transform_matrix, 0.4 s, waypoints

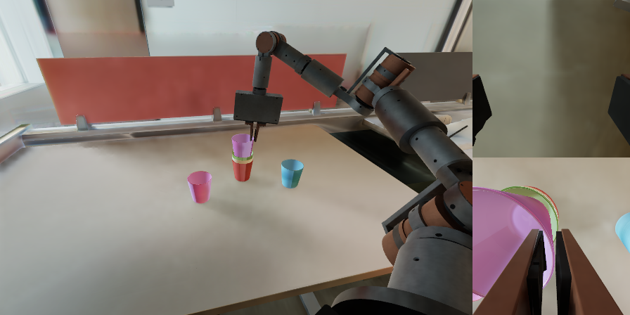R 658 -502 169, 4 7 -100, -63 -77 -8, 6. L 439 501 -473, 40 9 -91, 1 -100 -9, 72. Base. Head -36 29. Camera 129 -41 476, 70 -52 -49, -59 -81 0
right matrix: 0.775 -0.631 0.043 0.658 -0.632 -0.771 0.070 -0.502 -0.011 -0.081 -0.997 0.169; gripper: 0.006
left matrix: 0.915 0.007 0.403 0.439 -0.030 -0.996 0.086 0.501 0.402 -0.091 -0.911 -0.473; gripper: 0.072
base: 0.000 0.000 0.000
head: -0.628 0.500

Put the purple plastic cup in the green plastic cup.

right matrix: 0.775 -0.631 0.043 0.657 -0.632 -0.771 0.070 -0.502 -0.011 -0.081 -0.997 0.155; gripper: 0.002
left matrix: 0.916 0.007 0.402 0.439 -0.030 -0.996 0.086 0.501 0.401 -0.091 -0.911 -0.473; gripper: 0.071
head: -0.626 0.498
